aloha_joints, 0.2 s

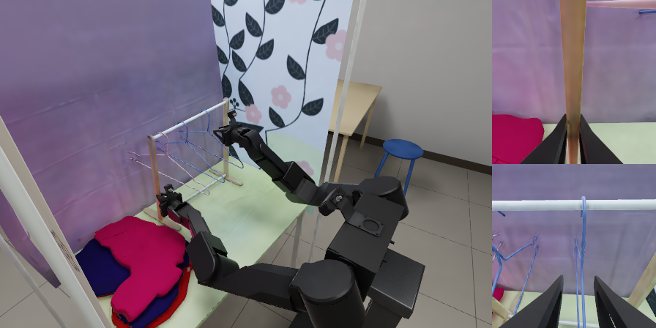R joints -61 12 23 -83 -16 -20 54, 791 -184 392, 100 1 -9, 1 -100 0, 33. L joints 63 -4 -56 38 51 24 4, 891 94 166, 100 -5 0, -5 -100 0, 12. Torso joints 120. Base. Camera 55 581 942, 50 -65 -56, -79 -61 0
[1.093, -0.066, -0.971, 0.661, 0.884, 0.419, 0.077, 0.12, -1.062, 0.212, 0.393, -1.447, -0.285, -0.347, 0.936, 0.33, 0.120, 0.000, 0.000, 0.000]

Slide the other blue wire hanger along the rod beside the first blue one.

[1.093, -0.066, -0.971, 0.661, 0.884, 0.419, 0.077, 0.00, -1.062, 0.165, 0.421, -1.451, -0.249, -0.381, 0.943, 0.40, 0.120, 0.000, 0.000, 0.000]
